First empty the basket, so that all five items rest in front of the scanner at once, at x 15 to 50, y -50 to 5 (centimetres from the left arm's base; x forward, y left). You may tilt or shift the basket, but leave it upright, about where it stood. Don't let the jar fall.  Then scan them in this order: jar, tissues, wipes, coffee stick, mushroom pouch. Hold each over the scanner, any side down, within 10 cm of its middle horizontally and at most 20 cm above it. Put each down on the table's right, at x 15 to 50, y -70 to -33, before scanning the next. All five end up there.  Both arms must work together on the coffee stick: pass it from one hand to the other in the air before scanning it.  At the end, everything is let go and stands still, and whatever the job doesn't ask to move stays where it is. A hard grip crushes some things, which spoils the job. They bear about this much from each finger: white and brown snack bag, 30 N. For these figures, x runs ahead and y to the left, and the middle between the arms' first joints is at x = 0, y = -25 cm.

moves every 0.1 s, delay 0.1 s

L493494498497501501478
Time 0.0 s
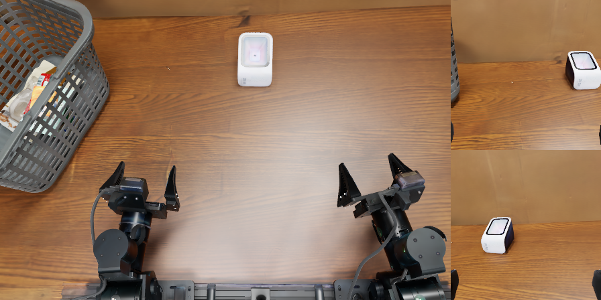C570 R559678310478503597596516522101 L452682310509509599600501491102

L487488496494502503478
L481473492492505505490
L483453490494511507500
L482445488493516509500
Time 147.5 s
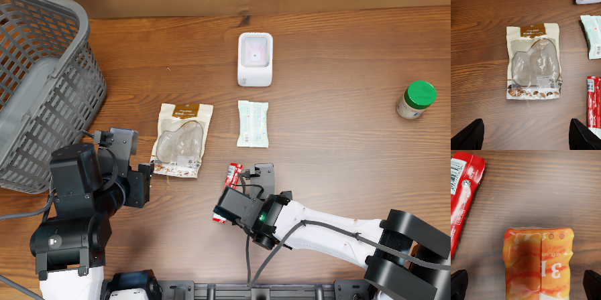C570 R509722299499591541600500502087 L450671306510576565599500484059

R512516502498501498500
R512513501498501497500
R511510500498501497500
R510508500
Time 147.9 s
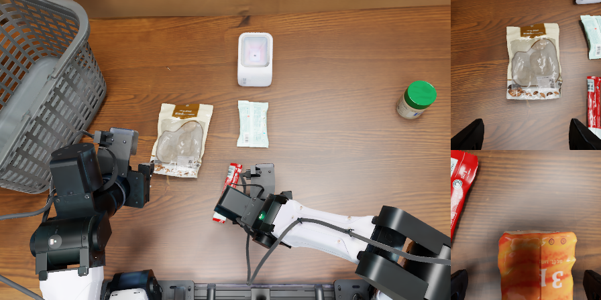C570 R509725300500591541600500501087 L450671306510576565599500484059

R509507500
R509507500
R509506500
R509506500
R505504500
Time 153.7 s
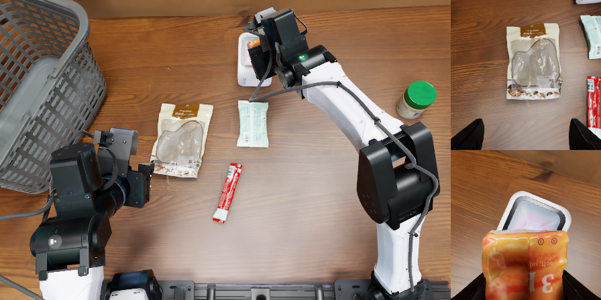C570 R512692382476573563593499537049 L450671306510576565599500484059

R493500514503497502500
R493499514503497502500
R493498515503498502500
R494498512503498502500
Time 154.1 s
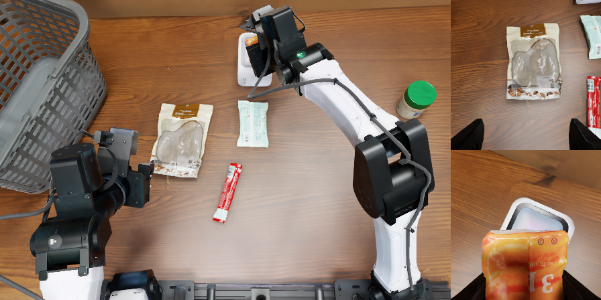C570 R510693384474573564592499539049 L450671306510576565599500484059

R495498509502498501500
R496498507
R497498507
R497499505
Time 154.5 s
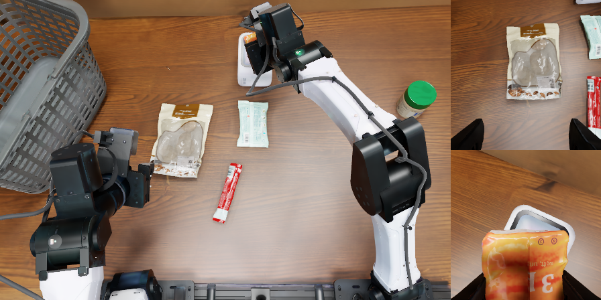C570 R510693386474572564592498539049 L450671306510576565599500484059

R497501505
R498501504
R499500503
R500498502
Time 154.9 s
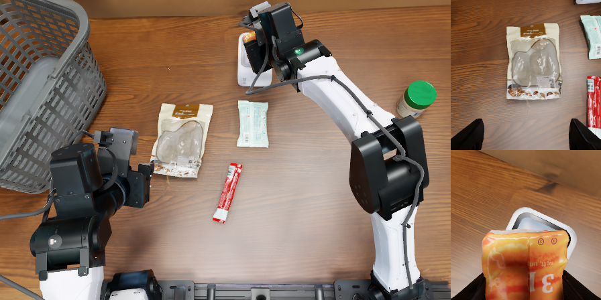C570 R509693387473572564592499540049 L450671306510576565599500484059

R499497501
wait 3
R506501494498503500500
R512503488495505499500
R523506478491509498500
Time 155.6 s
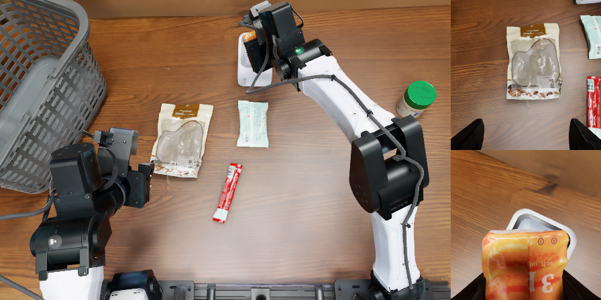C570 R509693387473572564591499540049 L450671306510576565599500484059

R532508469487512497500
R537503465487515497500
R538494467489516497500
R534491471492515497500
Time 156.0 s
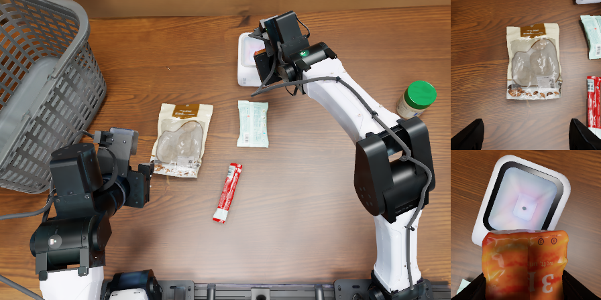C570 R517700378481582553595501533049 L450671306510576565599500484059

R534498473492514497500
R535507471491514497500
R537514469490513497500
R528508476494511497500
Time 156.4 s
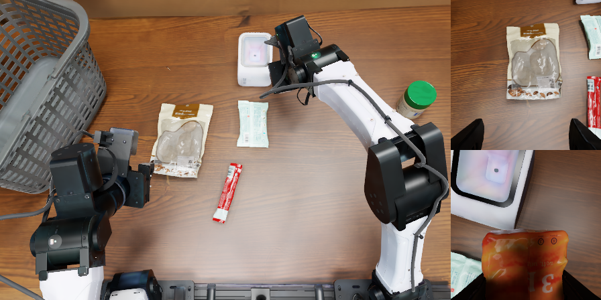C570 R526703370489588545598501521049 L450671306510576565599500484059

R524511480496508498500
R523516480497507498500
R526524480497507498500
R521516484498506498500
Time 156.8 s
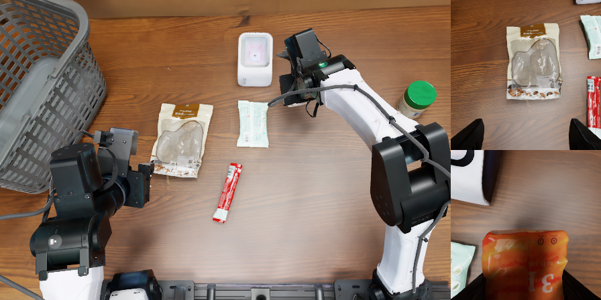C570 R533711365494592540599501515049 L450671306510576565599500484059

R516515487499505498500
R512513491501503499500
R513517490500503498500
R514517489499503498500
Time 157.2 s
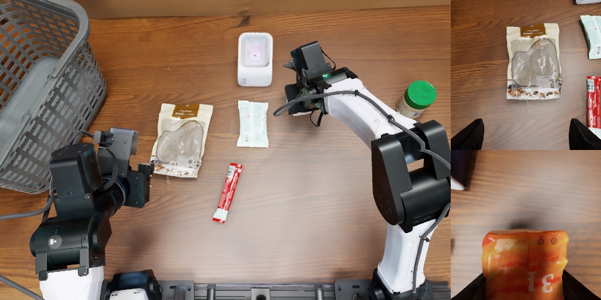C570 R536718363495592539599501512049 L450671306510576565599500484059

R511513491
R509513490
R508514491
R508516490498501498500
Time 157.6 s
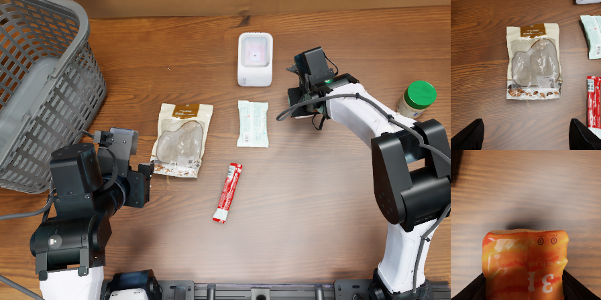C570 R538721362495591540599501511049 L450671306510576565599500484059

R508517490498502498500
R508519489497501497500
R507520489496501497500
R508520489496501497500
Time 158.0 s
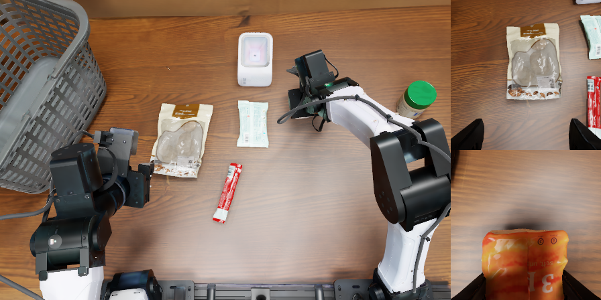C570 R538722363494591542599501511049 L450671306510576565599500484059

R507517489497501497500
R507513489497501497500
R507511489497501497500
R507510489497501497500
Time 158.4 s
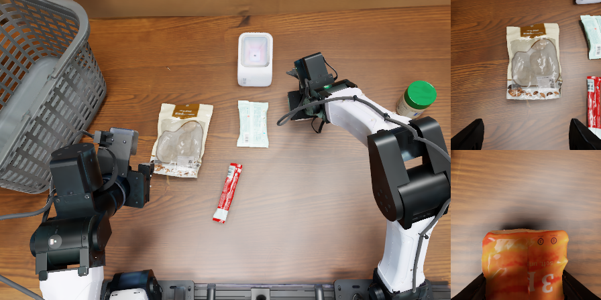C570 R538724363494591541599501511049 L450671306510576565599500484059

R507510489497501497500
R507510489497501497500
R506507492498501498500
R504503496
R502501498
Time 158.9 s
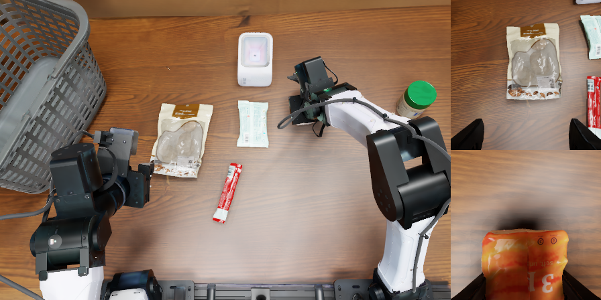C570 R539727360496592539599500510049 L450671306510576565599500484059

R502501498
R502501499
R502500499
R502500499
R502500499
R502500499
R502500499
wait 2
R501500499499500500540
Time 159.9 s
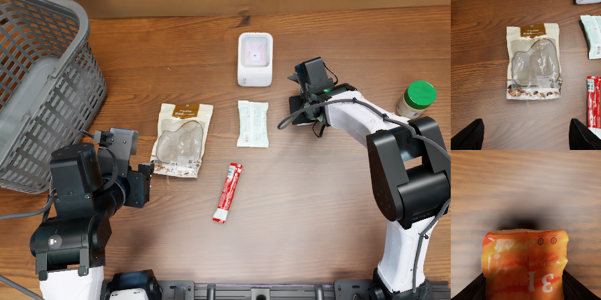C570 R539727360496592539599500510049 L450671306510576565599500484059

R501500499499500500540
R500500499500500500532
R496497503501500501510
R495497503501499501505
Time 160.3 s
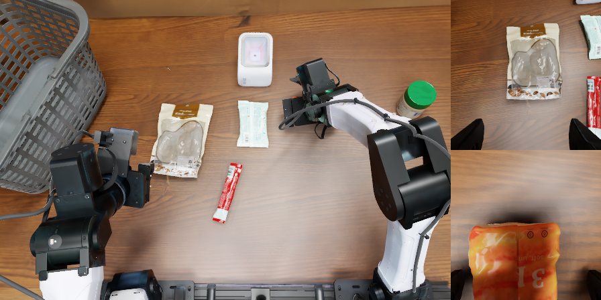C570 R541728359498592538600498509094 L450671306510576565599500484059

R494496504
R495496504
R495496504
R496487502
R496478500
R497465497
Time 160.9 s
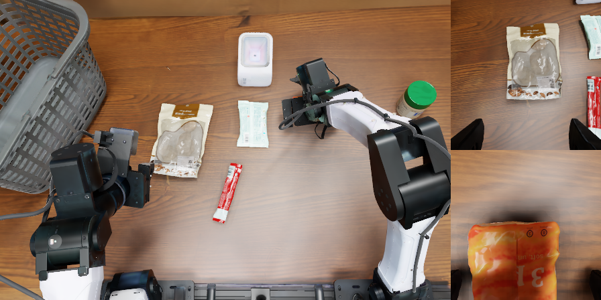C570 R541728359499593537600498509097 L450671306510576565599500484059

R496450498503500502500
R487437498506500503500
R478433495507501503500
R466448491505502502500
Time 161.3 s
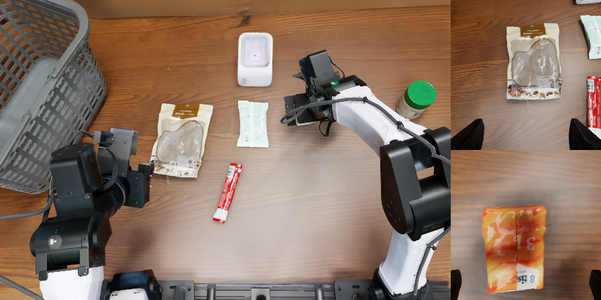C570 R541716355499594535600498509097 L450671306510576565599500484059

R459464490505503502500
R461477491504504501500
R463486489503506501500
R462489492503507501500
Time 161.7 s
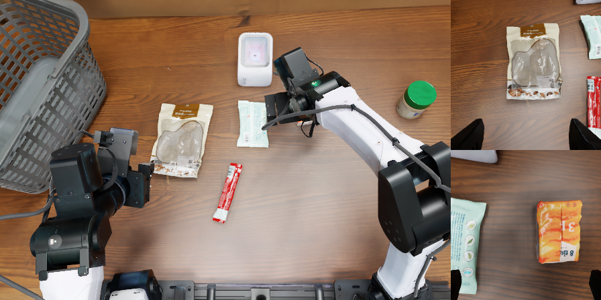C570 R528707351498593537600498510097 L450671306510576565599500484059

R463494492503507501500
R468499493502506500500
R475505493500506499500
R480506495500505499500
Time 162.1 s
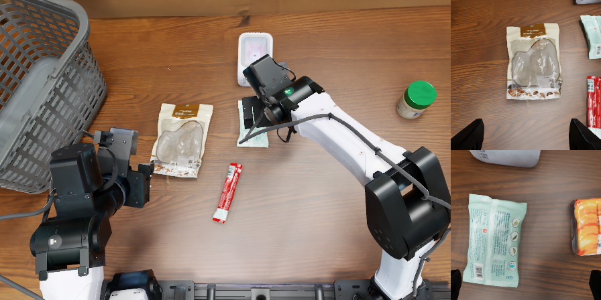C570 R516704348498592540600500506097 L450671306510576565599500484059

R482505497500505499500
R488503498500504499500
R489503498500503499500
R491504498
